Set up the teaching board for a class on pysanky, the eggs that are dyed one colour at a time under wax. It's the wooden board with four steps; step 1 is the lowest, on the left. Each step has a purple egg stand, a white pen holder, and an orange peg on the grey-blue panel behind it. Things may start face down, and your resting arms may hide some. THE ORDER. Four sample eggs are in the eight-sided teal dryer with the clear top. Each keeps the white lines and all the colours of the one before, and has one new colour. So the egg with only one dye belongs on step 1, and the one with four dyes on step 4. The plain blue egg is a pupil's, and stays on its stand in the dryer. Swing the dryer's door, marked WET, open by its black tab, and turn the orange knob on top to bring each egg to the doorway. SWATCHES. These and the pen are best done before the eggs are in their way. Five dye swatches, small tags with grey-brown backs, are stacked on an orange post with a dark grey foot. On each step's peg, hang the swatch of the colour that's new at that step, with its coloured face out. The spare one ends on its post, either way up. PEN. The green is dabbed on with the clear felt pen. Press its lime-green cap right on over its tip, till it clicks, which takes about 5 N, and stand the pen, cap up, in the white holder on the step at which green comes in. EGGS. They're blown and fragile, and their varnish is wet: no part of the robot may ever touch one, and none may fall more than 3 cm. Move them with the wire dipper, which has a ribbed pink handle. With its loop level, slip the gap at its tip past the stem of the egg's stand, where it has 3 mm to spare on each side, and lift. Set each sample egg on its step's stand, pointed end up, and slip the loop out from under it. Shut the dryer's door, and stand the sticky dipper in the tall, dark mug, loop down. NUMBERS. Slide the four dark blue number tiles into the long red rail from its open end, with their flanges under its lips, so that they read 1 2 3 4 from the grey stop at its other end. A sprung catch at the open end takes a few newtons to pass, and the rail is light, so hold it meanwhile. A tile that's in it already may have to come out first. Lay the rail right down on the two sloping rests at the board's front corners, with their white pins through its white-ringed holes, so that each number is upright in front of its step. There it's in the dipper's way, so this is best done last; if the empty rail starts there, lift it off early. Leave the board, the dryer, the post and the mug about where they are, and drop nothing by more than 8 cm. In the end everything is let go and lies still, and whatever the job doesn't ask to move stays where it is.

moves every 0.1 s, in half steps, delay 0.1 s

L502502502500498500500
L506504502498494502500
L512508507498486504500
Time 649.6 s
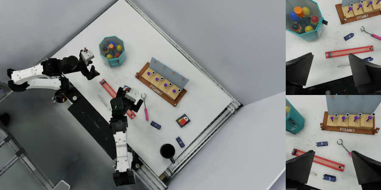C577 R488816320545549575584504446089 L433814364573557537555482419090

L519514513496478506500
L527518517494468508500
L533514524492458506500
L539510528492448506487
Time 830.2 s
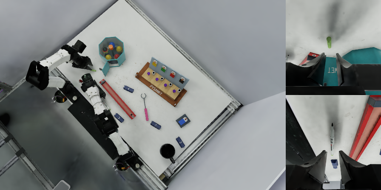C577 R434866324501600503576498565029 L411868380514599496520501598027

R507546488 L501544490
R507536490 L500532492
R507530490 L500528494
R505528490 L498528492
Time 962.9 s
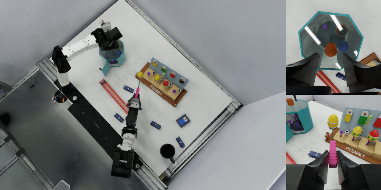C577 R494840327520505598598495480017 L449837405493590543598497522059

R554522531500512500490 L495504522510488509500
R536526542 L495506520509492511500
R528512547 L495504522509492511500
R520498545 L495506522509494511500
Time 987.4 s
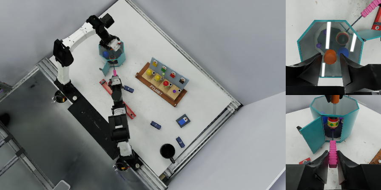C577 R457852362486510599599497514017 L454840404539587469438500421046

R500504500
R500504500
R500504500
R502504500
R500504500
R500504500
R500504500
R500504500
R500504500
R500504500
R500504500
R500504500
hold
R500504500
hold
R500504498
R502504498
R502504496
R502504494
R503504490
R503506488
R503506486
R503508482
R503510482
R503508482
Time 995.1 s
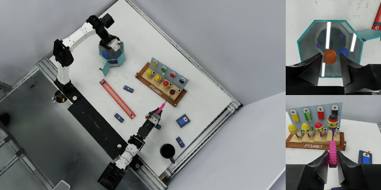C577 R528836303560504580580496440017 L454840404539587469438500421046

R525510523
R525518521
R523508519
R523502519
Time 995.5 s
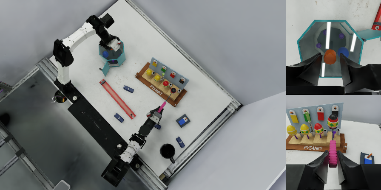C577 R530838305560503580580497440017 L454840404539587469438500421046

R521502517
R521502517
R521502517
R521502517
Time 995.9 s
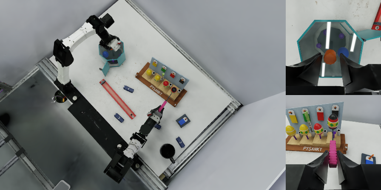C577 R531840307560503580580497440017 L454840404539587469438500421046

R519500515
R517494513
R517492511
R517494511
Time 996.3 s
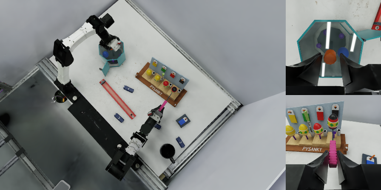C577 R532840307560502580580497440017 L454840404539587469438500421046

R517498511
R516498507
R510498503
R506498498
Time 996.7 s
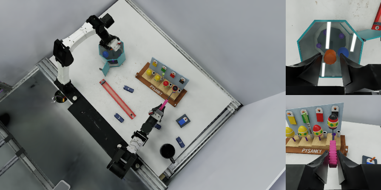C577 R533840309561502580580497439017 L454840404539587469438500421046

hold
hold
hold
hold
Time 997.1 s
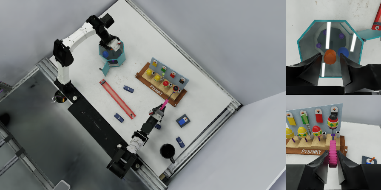C577 R534840309561502579579498439017 L454840404539587469438500421046

hold
hold
R502502500
hold
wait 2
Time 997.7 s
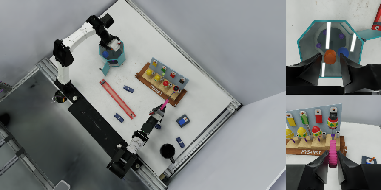C577 R534839309561501579579498439017 L454840404539587469438500421046

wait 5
R500506500498500502490
R500512500
R500522500494500504490
R500532500492500506490
R500532500492500506490
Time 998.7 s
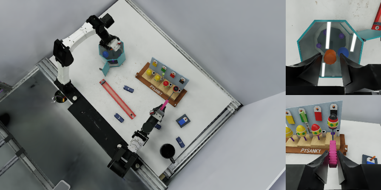C577 R534842309561504579579498439017 L454840404539587469438500421046

R500532500492500506490
R500528500492500506490
R500522500494500504490
R500520500494500504490
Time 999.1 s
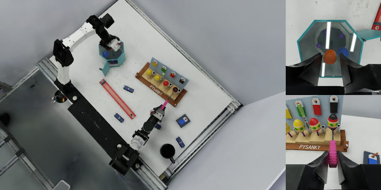C577 R534846309561509579579498439017 L454840404539587469438500421046

R500522500494500504490
R500524500494500504490
R498524500494500504490
R498524498494500504490
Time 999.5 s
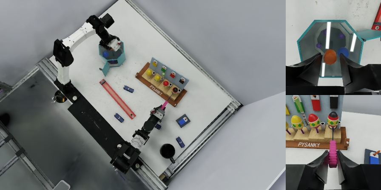C577 R534850309561513578579498439017 L454840404539587469438500421046

R498514498
R498512500496500502490
R498514500
R498512500
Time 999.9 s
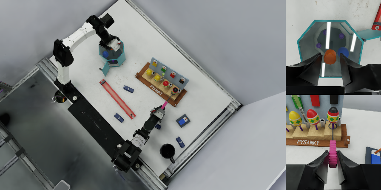C577 R534852309560515578579498439017 L454840404539587469438500421046

R498508500
hold
R498496500
R496496498
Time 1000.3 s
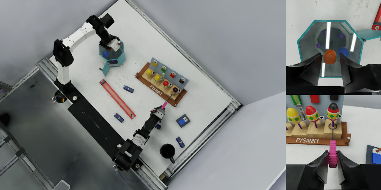C577 R534854309560517578579498439017 L454840404539587469438500421046

R494496496
R494496494
R492496494
R492496494
R492496494
R492496494
R492496494
R492498492
R494504492
R496508492
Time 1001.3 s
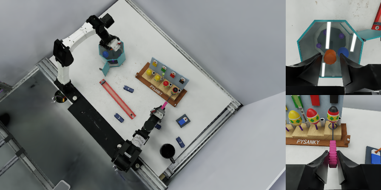C577 R534852308560516578579498439017 L454840404539587469438500421046

R498506496
R500504498
hold
hold
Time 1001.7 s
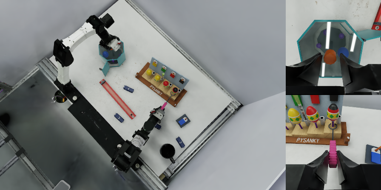C577 R533853308561516578579498439017 L454840404539587469438500421046

hold
L500500500500500500508
R498502498 L500500500500500500508
R496504496 L500500500500500500506
R496504494
R494502492
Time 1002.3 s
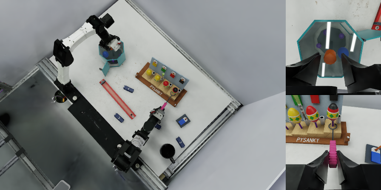C577 R533854307561517578579498439017 L454840404539587469438500421053

R492500492
R489498487
R487496483
R483494477 L498496500
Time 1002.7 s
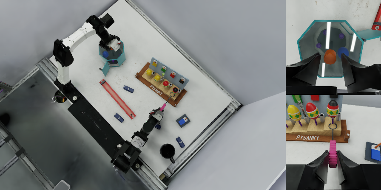C577 R532854305561517578579498439017 L454840404539587469438500421053

R481494475 L498494502
R478492469 L496484502
R474496465 L494474504
R472498463494500506490 L486460495
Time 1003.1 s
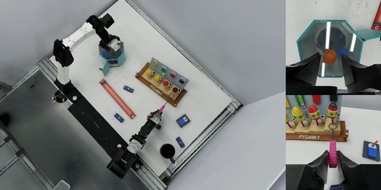C577 R529851302561513578579498439017 L454839404539587469438500421053

R470500462492500508490 L477452487500498500500
R472512465488500509490 L462458464500494500491
R474526467485500513490 L453454444502490498491
R479542473481498515490 L446464425502488498460
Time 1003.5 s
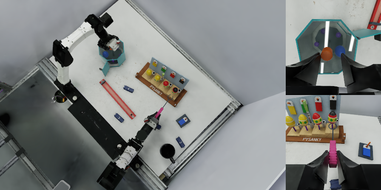C577 R526844297562507578579498438017 L452837403538587468439498421051

R483548481481498515490 L437472405498484502463
R487546487483498515490 L431480396492482506472
R488540491485498513490 L436496391488482505472
R490532495489498509490 L445514397488484505472
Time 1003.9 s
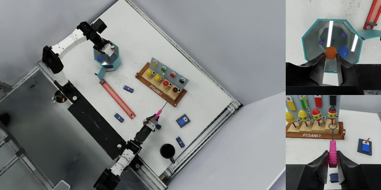C577 R524845294562511578579497438017 L444836395542587476443506418028

R492524498492498508490 L459520410488486503472
R494514494494500508490 L464542416484488507490
R495506488491502510490 L466564416481488511490
R495482476491508514490 L474576423477492513490
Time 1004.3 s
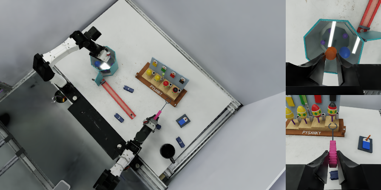C577 R523847293561515578579497438017 L441836387549586484448513415028

R496460468491512518490 L478588421473496519490
R500438456489518521490 L486588421467500522490
R501438444485524525490 L492590417465502526490
R499462440480524529490 L496590416463506526490
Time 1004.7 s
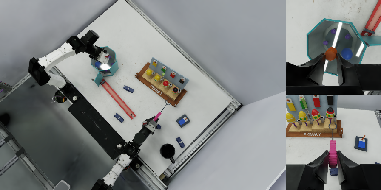C577 R522837290564515575576499435017 L441836387554584492455521413029

R497476434478526535490 L505586412463508524490
R496476428476528535490 L511586410461510524490
R496458424480530535490 L515586409459510522490
R500500500500500500490 L500500500500500500490
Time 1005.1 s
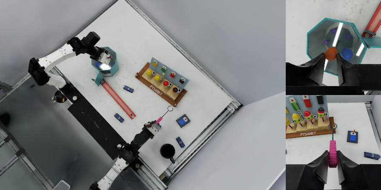C577 R523829281570527566568502427017 L442836387554584495456522413029

R500500500500500500490 L500500500500500500490
R497522510 L498494498
R498482500 L500500494
R500470504504498496490 L500500494
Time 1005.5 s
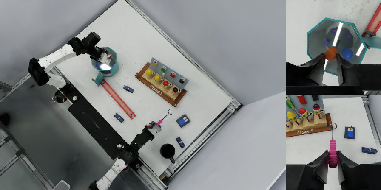C577 R523831279571531563566503424017 L442836387553585496457523413029

R500470504 L500500494
R498470504 L500500496498504500517
R498470504 L500500496498504500517
R500474504 L500500496498504500517
R500488502
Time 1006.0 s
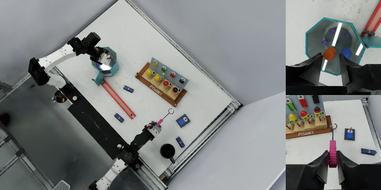C577 R523827279572529563566503425017 L442836386552585494456521413044

R498502502 L506498504
R498506500 L506498506
R498506502 L506498506
R500506500 L506500506498500500500
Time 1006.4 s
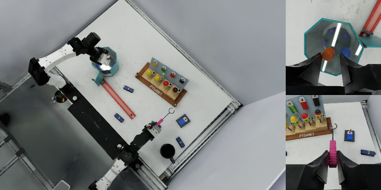C577 R523826279572528564566503425017 L442837385552585493455521413045

R500504500 L506502506496502502500
L506506504488508507500
L504508500481514511500
L498510494475518515500
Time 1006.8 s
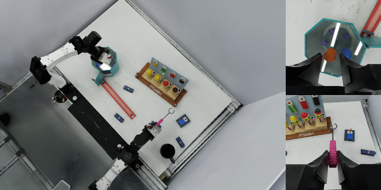C577 R523827279572528564566503425017 L443837387551585490453518413045

L493514488471522517500
L489512483473520517500
L489508479477516513500
L487502479486512509500
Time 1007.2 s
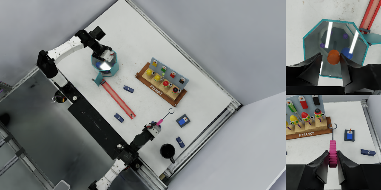C577 R523827279572528564566503425017 L444840388544587476446504416045

L487498481492506506500
L491494486494504504500
L493496490
L495494490
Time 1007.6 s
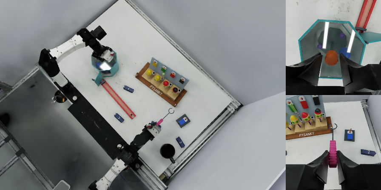C577 R523827279572529564566503425017 L443840386541587472443500418045

L494498492
L496500494
hold
L500500500500500500460
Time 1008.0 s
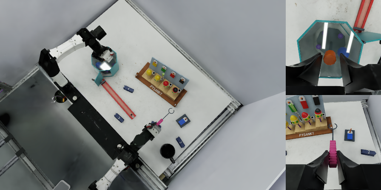C577 R523827279572529564566503425017 L443840386540587470442499418045

L500500500500500500460
L500500500500500500466
L498500498500498500472
L498500498500498500471
